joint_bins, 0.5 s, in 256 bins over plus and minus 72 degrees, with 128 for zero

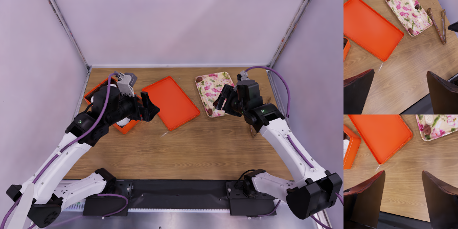R joints 20 63 61 -37 3 34, 294 -180 245, 75 23 -62, -6 -91 -41, 60. L joints -35 54 64 -35 4 -22, 234 118 323, 71 -57 -41, -45 -82 37, 86. Camera -192 11 952, 53 2 -85, 1 -100 -2

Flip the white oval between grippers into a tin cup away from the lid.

113 178 161 123 132 122 179 128 128 128 128 128 128 255
